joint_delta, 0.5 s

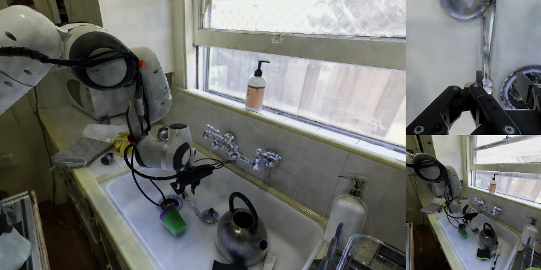R joints -11 52 9 -111 -39 168 -49, 585 23 -102, 10 -2 -99, -98 16 -10, 46. Camera 172 -539 559, 58 67 -46, 76 -65 2

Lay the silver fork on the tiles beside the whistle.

R521519482516487527510501
